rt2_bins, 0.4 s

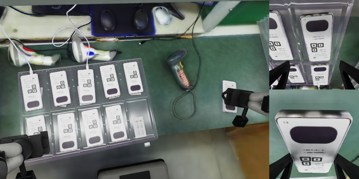R 500 -380 54, 34 -10 -94, 25 97 -1, 62. L 433 394 91, 27 0 -96, -2 100 0, 79. Camera 400 165 772, 23 -18 -96, -15 -98 15

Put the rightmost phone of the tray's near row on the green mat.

0 129 124 122 128 129 125 196 128 128 128 128 128 128 32
